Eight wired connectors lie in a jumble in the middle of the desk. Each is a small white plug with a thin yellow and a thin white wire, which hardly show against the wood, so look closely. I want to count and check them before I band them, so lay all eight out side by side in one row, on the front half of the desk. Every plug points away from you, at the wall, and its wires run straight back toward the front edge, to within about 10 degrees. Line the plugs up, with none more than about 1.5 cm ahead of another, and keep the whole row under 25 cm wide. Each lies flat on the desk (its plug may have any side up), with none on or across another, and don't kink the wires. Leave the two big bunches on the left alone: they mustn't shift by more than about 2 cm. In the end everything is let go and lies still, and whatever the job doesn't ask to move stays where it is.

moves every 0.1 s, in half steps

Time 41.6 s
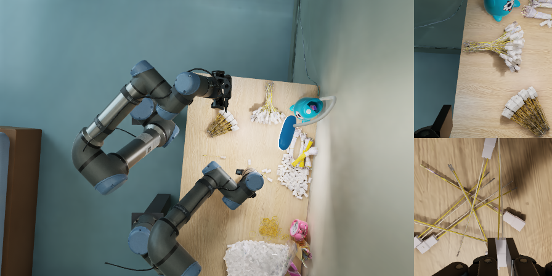C592 R549982195500600500403500526010 L522891285549587498498499400087

R470502514500538500490
R468502515500540500490
R464502515500544500490
R462504516500548500490
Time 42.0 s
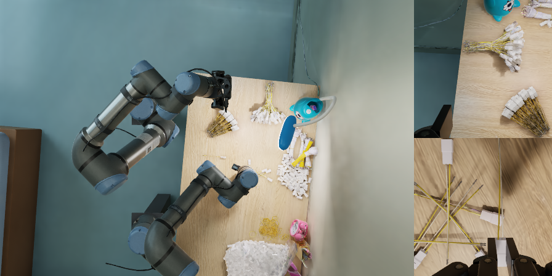C592 R544982197500600500413500550010 L522891285549587498498499400087

R462504516500550500490
R462504516500552502490
R460502514500552502490
R458504514500554500490
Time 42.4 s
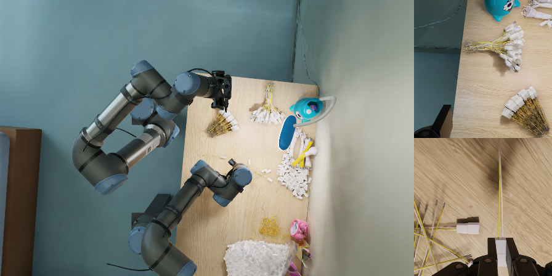C592 R537982200500600501434499575010 L522891285549587498498499400087

R457504512498552500490
R459504510498552500490
R461504510500550500490
R461504510500550500490
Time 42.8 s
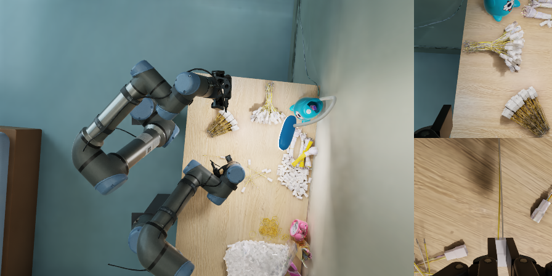C592 R531982202500600500458500591010 L522891285549587498498499400087

R463504509500548500490
R467504507498544500490
R466504505500540500490
R470504504500536500490
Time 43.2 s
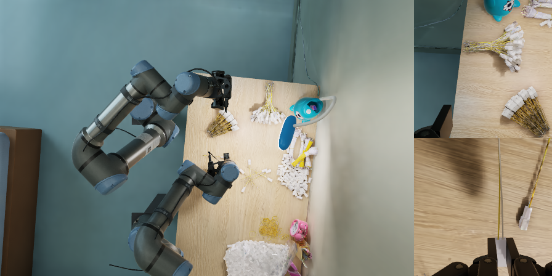C592 R524982204500600500488500599010 L522891285549587498498499400087

R474504502500534500490
R478504503498528502490
R482502501500522500490
R484502500500516500490
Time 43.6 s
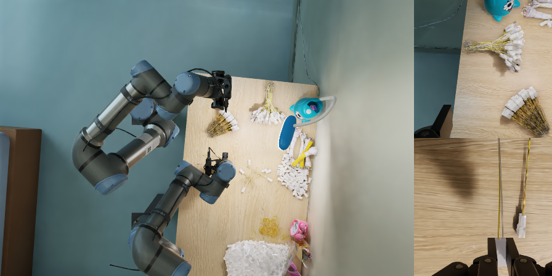C592 R521983204500600500504500600010 L522891285549587498498499400087

R490502499500510500490
R496502501
R498504498
hold
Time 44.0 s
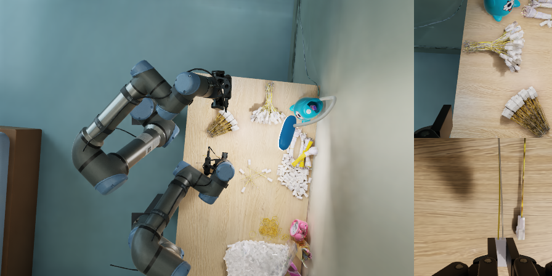C592 R520982204500600500509500600010 L522891285549587498498499400087

R498504498
R498504498
R498504498
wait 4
R500510500
R500520500
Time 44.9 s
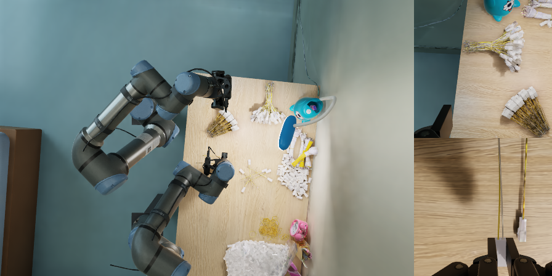C592 R520984204500600500509500600010 L522891285549587498498499400087

R500528500
R500530500
R500530500
R500530500
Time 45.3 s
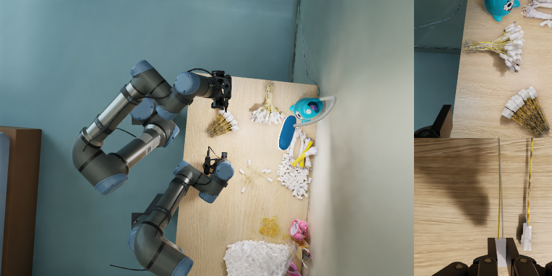C592 R520989204500600500509500600010 L522891285549587498498499400087

R500528500
R502528500
R502518500
R502516500
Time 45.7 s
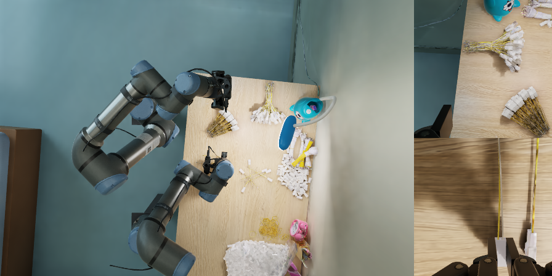C592 R520993204500600500509500600010 L522891285549587498498499400087

R500514500
R500516500
R500512500
R502506500500500500514
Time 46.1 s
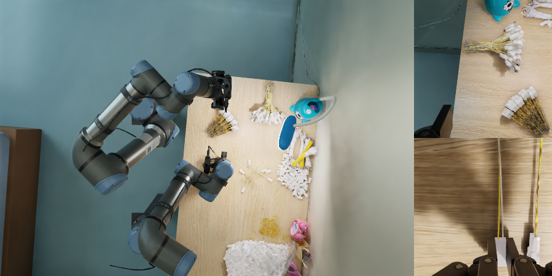C592 R520996204500600500509500600010 L522891285549587498498499400087

R500504500500500500512
R502500500500500500512
hold
R502490500
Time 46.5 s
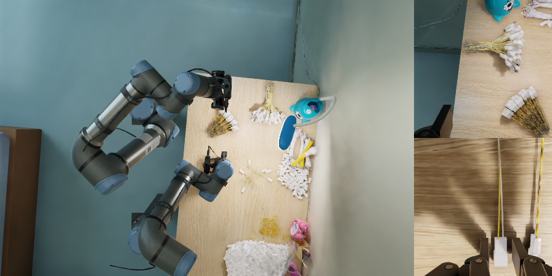C592 R520996204500600500509500600022 L522891285549587498498499400087

R500482502
R502458502
R502442502
R502454502500548498500
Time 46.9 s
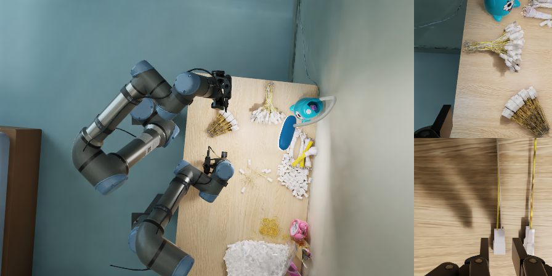C592 R520990204499600500511500599022 L522891285549587498498499400087

R502478502500594498500
R502496502500630498500
R502498502502630500500
R500498502502630500500
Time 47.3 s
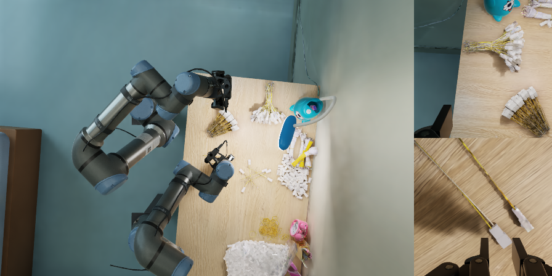C592 R520988204500600500576500566022 L522891285549587498498499400087

R500498502502630500500
R500500500500630500500
R500500500500628500500
R502500502500582500500
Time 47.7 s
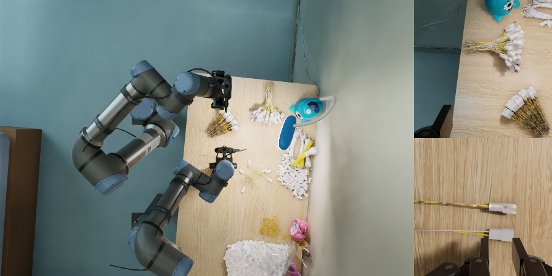C592 R520988204500600500600500492022 L522891285549587498498499400087

R502498502500536500500
hold
hold
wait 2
R520494483500508500500
